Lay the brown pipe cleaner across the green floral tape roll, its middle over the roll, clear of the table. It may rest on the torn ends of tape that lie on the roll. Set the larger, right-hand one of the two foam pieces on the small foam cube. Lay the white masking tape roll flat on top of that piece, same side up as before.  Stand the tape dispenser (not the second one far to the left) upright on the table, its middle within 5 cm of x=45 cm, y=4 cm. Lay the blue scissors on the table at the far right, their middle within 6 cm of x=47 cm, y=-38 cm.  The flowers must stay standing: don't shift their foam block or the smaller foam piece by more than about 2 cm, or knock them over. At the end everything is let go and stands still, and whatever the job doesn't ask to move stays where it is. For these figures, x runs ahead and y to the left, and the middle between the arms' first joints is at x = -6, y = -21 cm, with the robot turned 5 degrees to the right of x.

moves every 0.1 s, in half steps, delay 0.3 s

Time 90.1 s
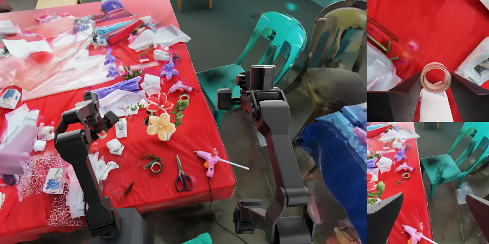C556 R546645374497563577600500504086 L403725381487599511565500576033

L552488451500512500500
L547506458501514498500
L531524473501512498500
L515532488503510499500
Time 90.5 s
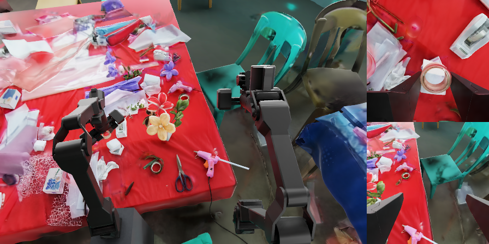C556 R546645374497563577600500504086 L413714373486599510567502574033

L503522497
L501508498
hold
hold
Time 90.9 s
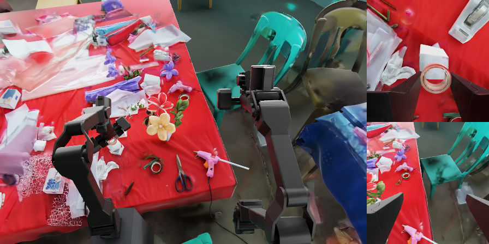C556 R546645374497563577600500504086 L419718368488598513573500569033

hold
L495506507
L490516509
L493518508
L497516503
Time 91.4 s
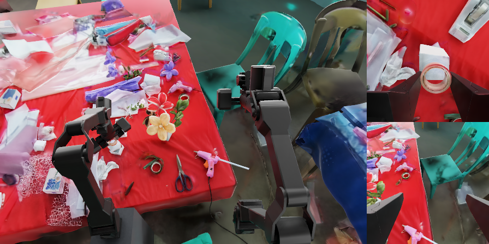C556 R546645374497563577600500504086 L419718368488598513573500568033

L500508500
L500504500
L500502500500500500518
L500500500500500500518
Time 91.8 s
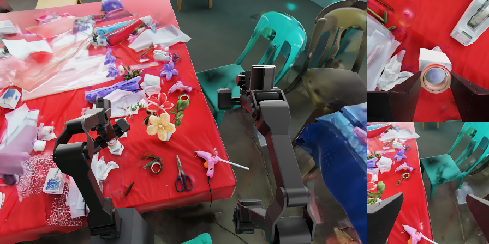C556 R546645374497563577600500504086 L417721369488598513573500569033

L500500500500500500512
hold
hold
hold
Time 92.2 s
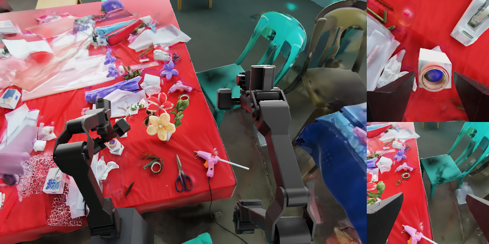C556 R546645374497563577600500504086 L417722369488598513573500569052

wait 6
R483516489496488494500 L507478492
R463532480493478489500 L514456486
R438552467490462481494 L518428485506508502500
R424566457487452476494 L522414487510514502500
R415572452488442474493 L525392494522524504505
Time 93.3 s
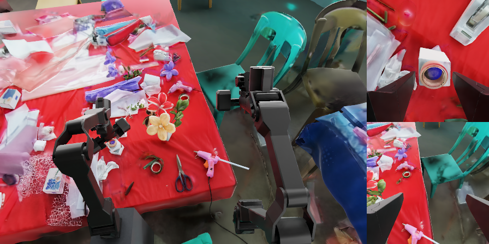C556 R546645373496564577600500505086 L418720369488598513573500568050

R413572451490440475500 L527378495528530506505
R414574450490440475493 L528370500533536510516
R414572450492438476500 L526370503538538512513
R415572448494438476492 L526370505539540514519
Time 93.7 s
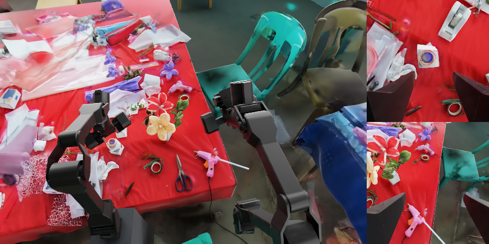C556 R531658365482572568592487537079 L422703367488597521578496562051

R415574448495436479500 L526368505541540517511
R415574448495434479492 L526368505542538520513
R415574448497434480500 L526368505541538521505
R414572450499434480492 L522386504536532519500
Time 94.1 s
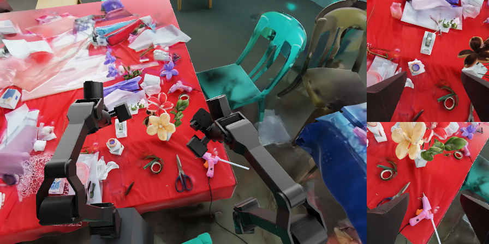C556 R512674353467580550560477576067 L428674368491586551594490533078

R414574450497434480500 L518402502532526518500
R413572453496436482492 L510448502517512511500
R412572455497436484500 L504482501506504502500
R411574457497436484492
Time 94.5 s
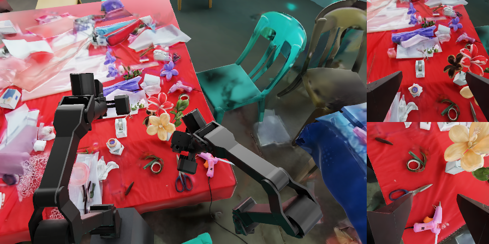C556 R495689343460586531517474595057 L432650370497568573600497508085

R411572459497438484500
R410570467495440485492
R408570473492442486500
R406572478490444488495
